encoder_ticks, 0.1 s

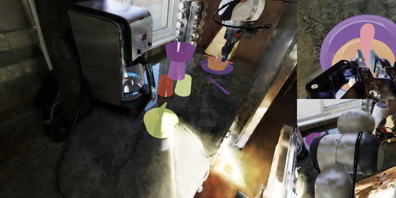R joints -12 28 -32 -103 19 127 -53, 493 -418 68, 0 0 -100, 0 100 0, 17. Camera 264 531 430, 51 -61 -61, -76 -65 2
1916,2369,1681,873,2266,3497,1450,17

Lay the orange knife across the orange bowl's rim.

1915,2369,1682,872,2266,3498,1444,3
